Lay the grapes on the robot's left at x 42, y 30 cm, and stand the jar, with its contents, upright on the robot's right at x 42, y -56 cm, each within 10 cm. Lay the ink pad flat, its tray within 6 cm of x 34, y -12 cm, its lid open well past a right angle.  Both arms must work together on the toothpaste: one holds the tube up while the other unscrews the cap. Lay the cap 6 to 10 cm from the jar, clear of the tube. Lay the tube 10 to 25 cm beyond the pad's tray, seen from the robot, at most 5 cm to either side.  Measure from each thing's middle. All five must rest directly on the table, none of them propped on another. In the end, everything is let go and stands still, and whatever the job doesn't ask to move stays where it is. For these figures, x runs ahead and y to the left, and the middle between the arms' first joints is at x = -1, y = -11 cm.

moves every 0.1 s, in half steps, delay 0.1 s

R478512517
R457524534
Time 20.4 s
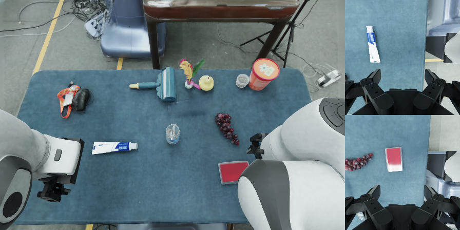C566 R560637272500600496502496400085e564548157 L435636266498600496500496400085e439549151

R420542562
R393560582
R374572597
R367578606494502501500
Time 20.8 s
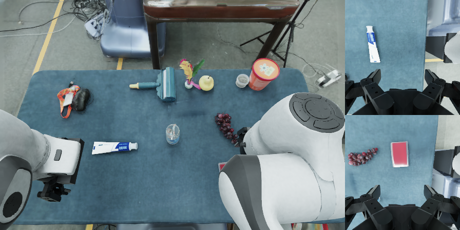C566 R549642280501600499503499400085e563545168 L435636266498600496500496400085e439549151

R364580610492502502500
R365580611492504502500
R366584613492504502500
R366588613495504503500
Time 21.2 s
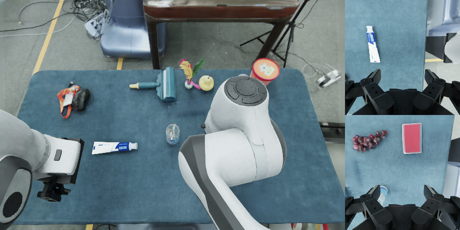C566 R533651292502600498504498400085e559541187 L435636266498600496500496400085e439549151

R373598609
R382604604498500501500
R402604590500498500500
R417602580502496499500
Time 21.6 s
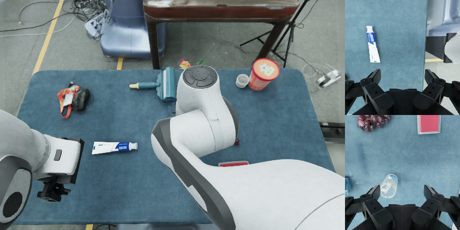C566 R515663306500600498503498400085e555543209 L435636266498600496500496400085e439549151

R438586561
R453568547503498498500
R471544530
R483524519
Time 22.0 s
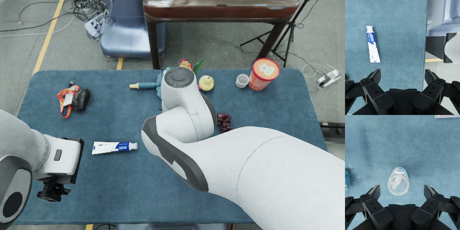C566 R506674314499600499505499400085e551549224 L435636266498600496500496400085e439549151

R491512512
R494508510
R495508507
R496510505
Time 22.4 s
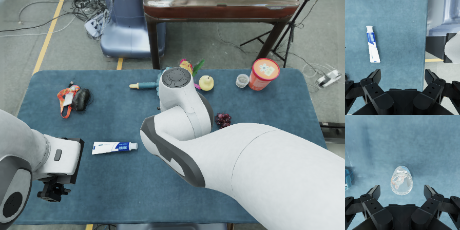C566 R505675315500600500505500400085e550550226 L435636266498600496500496400085e439549151

R497510502
R498506501
hold
hold
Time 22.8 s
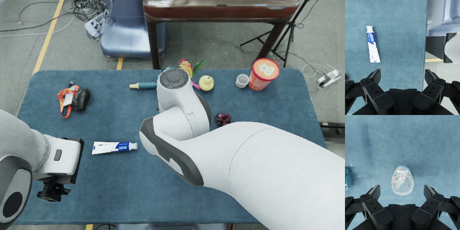C566 R504677316500600500505500400085e550550227 L435636266498600496500496400085e439549151

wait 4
R502526499
R502552496
R502578496
R503596494
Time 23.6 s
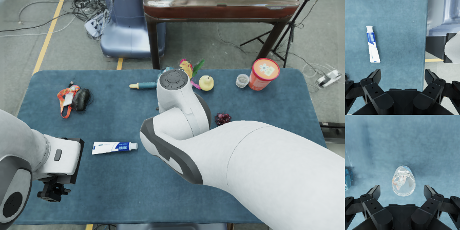C566 R504679316500600500505500400085e549551229 L435636266498600496500496400085e439549151

R503588494
R503574494
R501544495
R502520496
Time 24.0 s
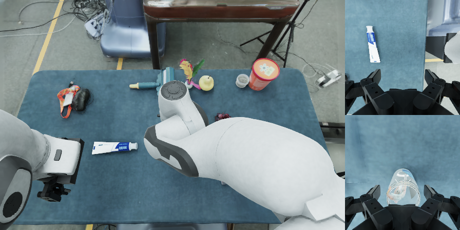C566 R504692316500600499505499400085e548556235 L435636266498600496500496400085e439549151

R501504497
hold
R502498499
R503498498
R503498498500500500460
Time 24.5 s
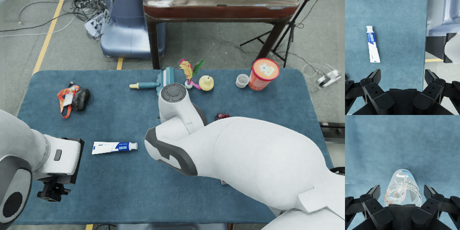C566 R504694316500600499505499400085e547557237 L435636266498600496500496400085e439549151

R503498498500500500460
R502498496500500500460
R502498496500500500460
R502498496500500500460
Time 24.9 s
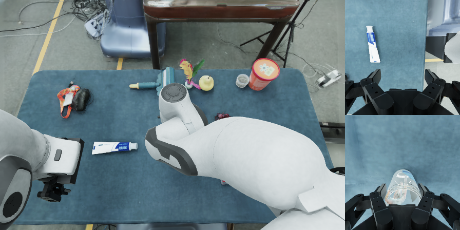C566 R504694316500600500505500400058e547557237 L435636266498600496500496400085e439549151

R502498496500500500460
R502498496500500500460
R502498496500500500460
R502498496
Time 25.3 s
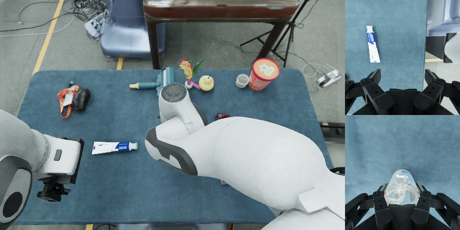C566 R504694316500600500505500400054e547556237 L435636266498600496500496400085e439549151

R501498497
hold
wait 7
R502466499
R506434499
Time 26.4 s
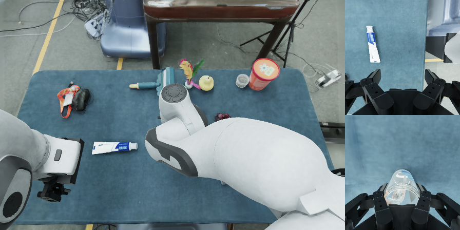C566 R505693316500600500505500400054e548556235 L435636266498600496500496400085e439549151

R535392494
R565362484497502499490
R616384473496504500490
R655418465496506500490
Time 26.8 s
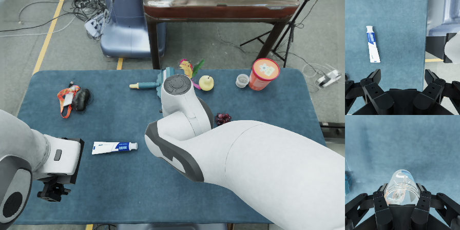C566 R510677317501600502504502400054e551550227 L435636266498600496500496400085e439549151

R682460456494508501490
R691488451494508501490
R686500451495506503490
R679500455496506505490
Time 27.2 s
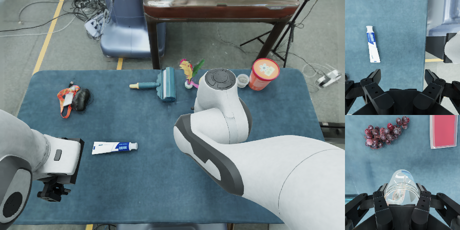C566 R535672313502600501499501400054e557545217 L435636266498600496500496400085e439549151

R673498461498506504490
R671496465500506504490
R668496468502506503490
R669496470502506503490
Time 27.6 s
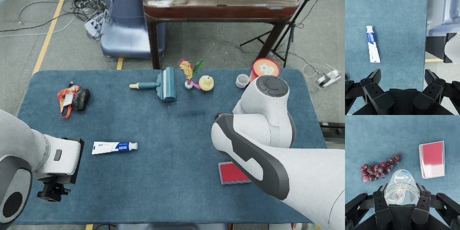C566 R563672308502600499494499400054e562543211 L435636266498600496500496400085e439549151

R670500472502506503490
R671502474502506503490
R653524477
R635546483499504503490
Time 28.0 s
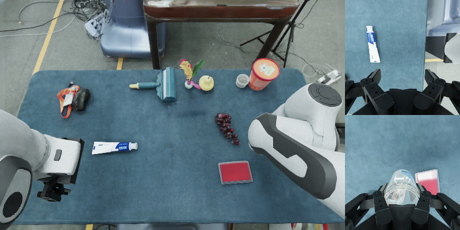C566 R590672303501600500488500401054e567543209 L435636266498600496500496400085e439549151

R596574491
R569598500
R539598508
R520592511
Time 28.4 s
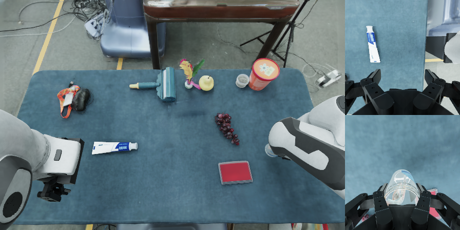C566 R606680300501600500486500401054e570545214 L435636266498600496500496400085e439549151

R511576515
R509564516
R507544517
R505528518
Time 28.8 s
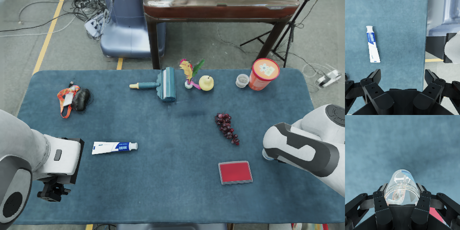C566 R607690299501600499486499401054e572547222 L435636266498600496500496400085e439549151

R504518519
R504510519
R504510516
R506508510
